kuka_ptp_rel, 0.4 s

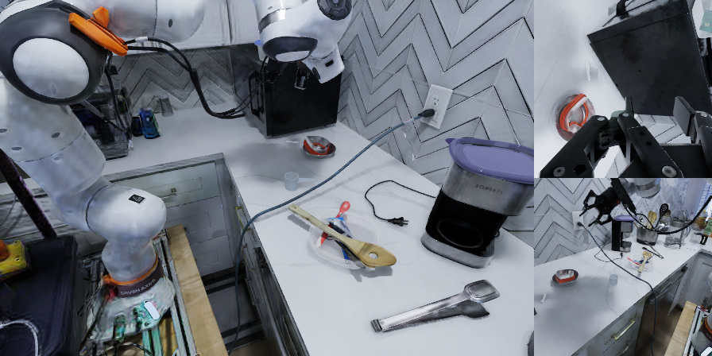R joints 46 -14 -42 -113 48 122 22, 592 167 345, 30 77 -56, 49 38 78, 46. Camera 125 -547 544, 35 75 -56, 89 -45 -4

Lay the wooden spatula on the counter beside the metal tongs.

PTP_REL {A1 -6.79, A2 -3.02, A3 4.31, A4 -3.08, A5 -11.03, A6 -0.86, A7 9.97}
GRIP(45.9)
